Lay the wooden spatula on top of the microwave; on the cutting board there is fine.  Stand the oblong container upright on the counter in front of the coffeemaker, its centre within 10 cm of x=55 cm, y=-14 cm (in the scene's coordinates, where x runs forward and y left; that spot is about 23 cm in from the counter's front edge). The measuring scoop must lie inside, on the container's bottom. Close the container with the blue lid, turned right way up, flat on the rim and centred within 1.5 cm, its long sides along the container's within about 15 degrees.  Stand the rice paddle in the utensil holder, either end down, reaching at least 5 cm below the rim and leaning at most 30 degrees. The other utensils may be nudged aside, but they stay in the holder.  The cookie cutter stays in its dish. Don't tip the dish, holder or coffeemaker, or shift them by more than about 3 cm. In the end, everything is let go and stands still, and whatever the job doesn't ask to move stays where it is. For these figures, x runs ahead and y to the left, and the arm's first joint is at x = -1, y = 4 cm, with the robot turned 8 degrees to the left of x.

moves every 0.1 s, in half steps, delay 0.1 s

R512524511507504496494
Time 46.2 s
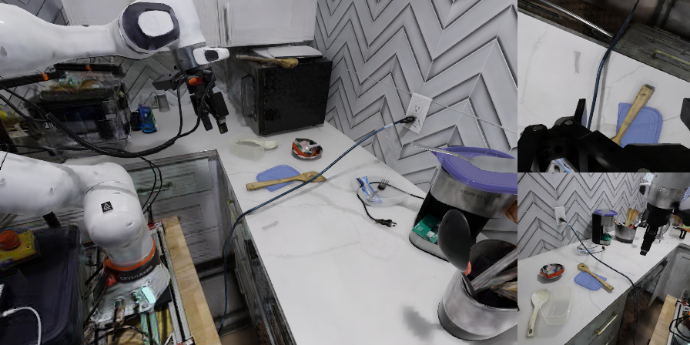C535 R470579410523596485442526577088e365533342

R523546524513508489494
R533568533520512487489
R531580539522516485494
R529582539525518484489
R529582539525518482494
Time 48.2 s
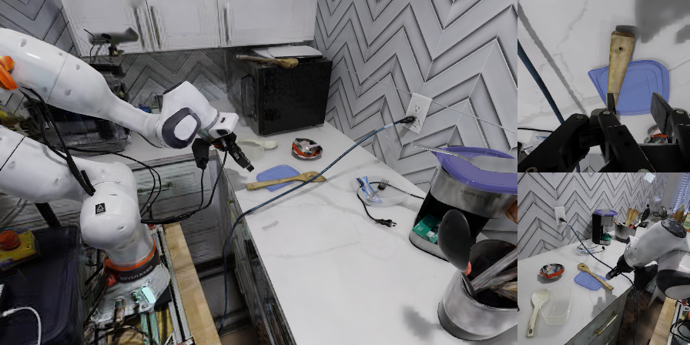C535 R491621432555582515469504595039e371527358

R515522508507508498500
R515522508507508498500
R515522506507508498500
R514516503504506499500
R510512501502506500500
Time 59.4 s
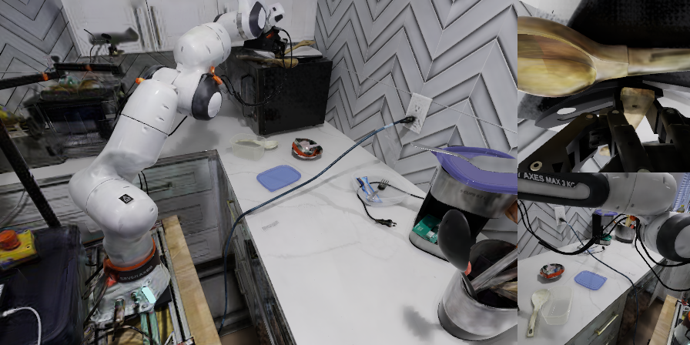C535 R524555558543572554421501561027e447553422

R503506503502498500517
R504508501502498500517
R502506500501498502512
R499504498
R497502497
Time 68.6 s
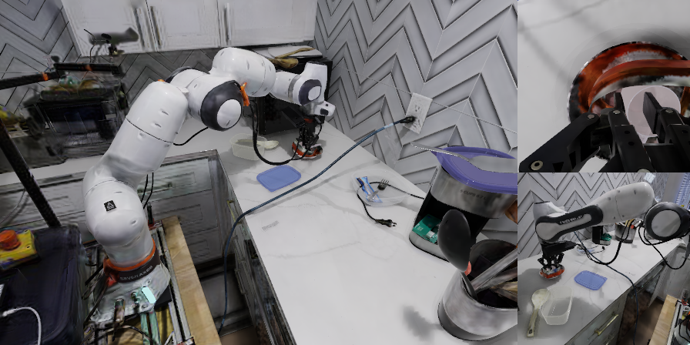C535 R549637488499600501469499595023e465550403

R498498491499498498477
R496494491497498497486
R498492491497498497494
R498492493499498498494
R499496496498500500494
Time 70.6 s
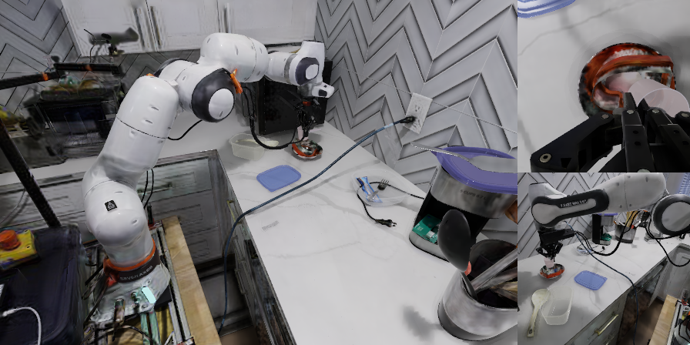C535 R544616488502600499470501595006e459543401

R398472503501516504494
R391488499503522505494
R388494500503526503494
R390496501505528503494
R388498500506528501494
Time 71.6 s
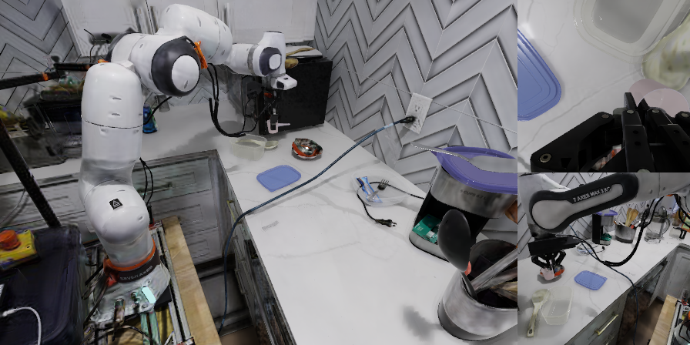C535 R510613491501600497500503600006e441528395

R392498503507528504494
R421498502507520504494
R428500500508518502494
R434500502508516502494
R434502502507516504494
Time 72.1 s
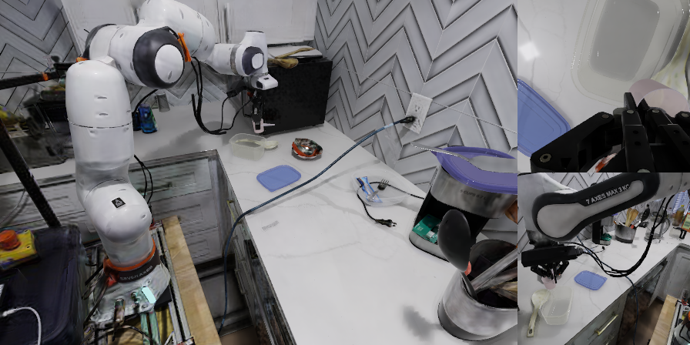C535 R496613492502600497514503599006e434524392

R446502503505510503494
R452504502505506503494
R458506504507504504494
R460508504507504504494
R462508505507504504494
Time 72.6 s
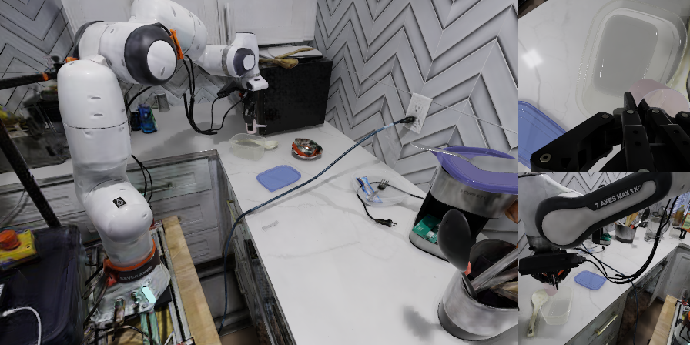C535 R489614492501600497518503598006e431523390

R464506503507502504494
R466504504507502504494
R466504504507502504494
R468504504505502503494
R472502505505502503494
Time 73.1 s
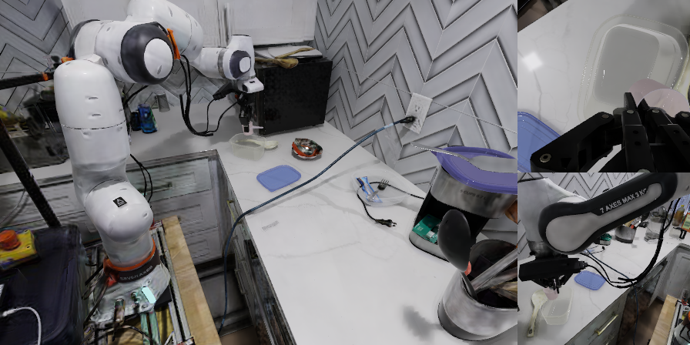C535 R485616492501600497519502598006e430522389

R478500505505502503494
R483498504507502504494
R484496504507502504494
R487496503507502504494
R489496501
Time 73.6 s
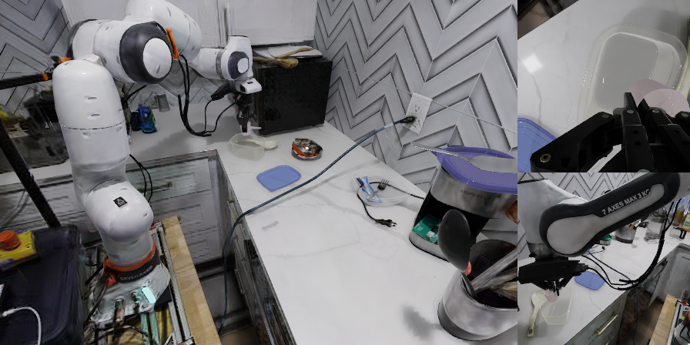C535 R484616493501600498520501598006e429522389

R492498500
hold
hold
hold
R504500499
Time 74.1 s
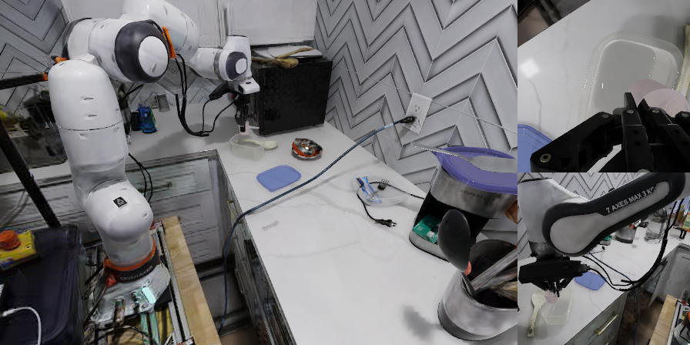C535 R482616493500600500520500598006e428521388

hold
hold
hold
hold
R499522506
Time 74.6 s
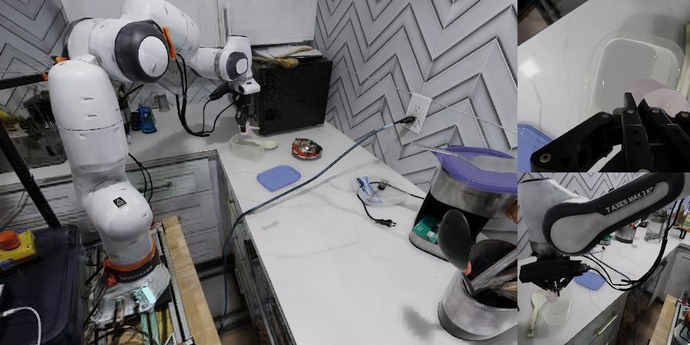C535 R483616493500600500520500598006e429521388

R496544507500502500494
R496566507
R499578506
R500564506
R503556505
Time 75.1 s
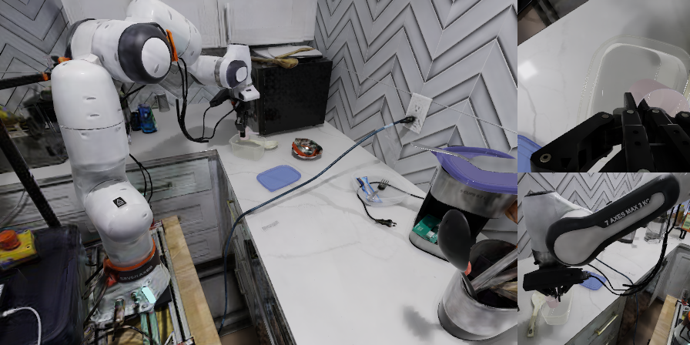C535 R482624493499600501520499598006e430522389

R503546505
R505542505
R505538503497504497494
R505530503497504497494
R507528504497504495494
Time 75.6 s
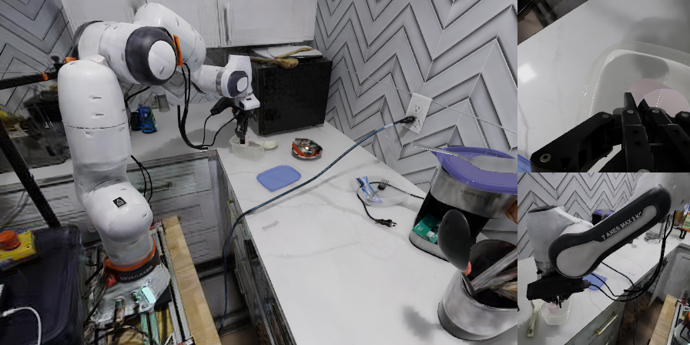C535 R481631493498600501519499598006e431523391

R507528504497504495494
R507528504497504495494
R507530504497504495494
R509528504497504495494
R510522502497504495494
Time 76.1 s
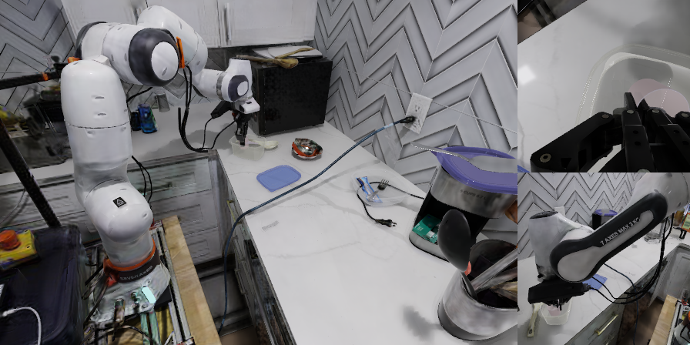C535 R481634493498600502520499598006e432523392

R510518502495504495494
R510512502495504495494
R510510502495504495494
R510510502495504495514
R510510502495504495512
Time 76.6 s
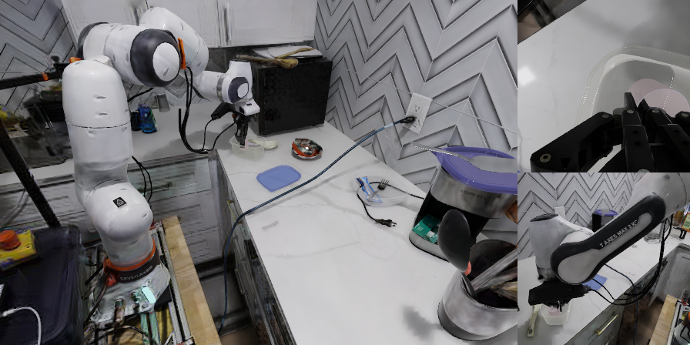C535 R481635493498600501520499598006e433524392

R507510504497502495512
R505506505499502498510
R502502509
R502498507
R503498505
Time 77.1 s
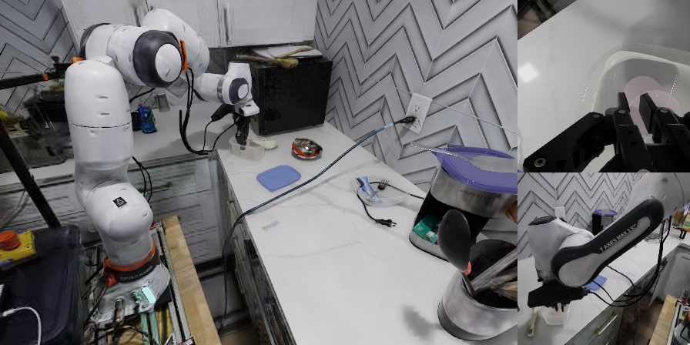C535 R482636493500600500522500598018e433524393

hold
hold
hold
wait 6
R499456498
R499410498
